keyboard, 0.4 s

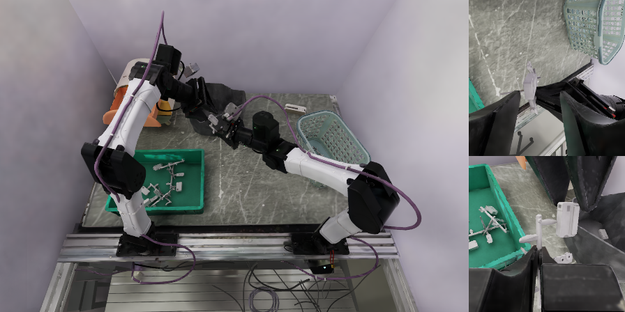R -31 611 456, -86 18 47, 45 -17 88, 6. L -61 562 501, 66 69 28, 73 -68 -5, 49. Camera 852, 3 86 51, 100 -4 0

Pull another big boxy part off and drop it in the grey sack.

R> x5 L> d1 f1
